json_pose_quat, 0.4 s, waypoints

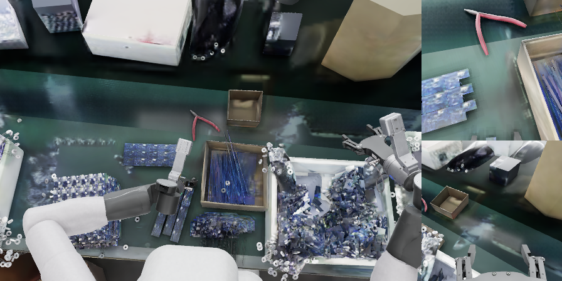R 469 -422 292, 76 31 -58, 40 -92 3, 70. L 397 82 18, 42 -11 -90, -24 -97 0, 57. Camera 73 -17 1247, 36 1 -93, 3 -100 0
{"right": {"position": [0.469, -0.422, 0.292], "rotation": [0.078, -0.868, -0.189, -0.452], "gripper": 0.070}, "left": {"position": [0.397, 0.082, 0.018], "rotation": [0.029, 0.967, -0.118, 0.223], "gripper": 0.057}}

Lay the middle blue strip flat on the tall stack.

{"left": {"position": [0.389, 0.085, 0.017], "rotation": [0.029, 0.968, -0.118, 0.222], "gripper": 0.058}}
